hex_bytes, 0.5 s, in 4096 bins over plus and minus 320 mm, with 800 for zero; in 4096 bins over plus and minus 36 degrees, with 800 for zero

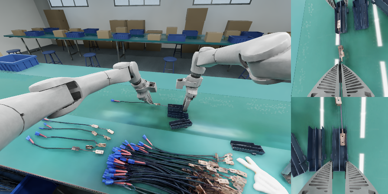R 267 537 614, -6 100 1, 20 0 98, 38. L 35 531 658, 35 89 30, -17 38 -91, 4. Base. Camera 565, 0 59 81, 100 1 0

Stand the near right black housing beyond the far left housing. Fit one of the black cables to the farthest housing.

800800800800800800B507FA8068077FE7F87FFFFF800800800
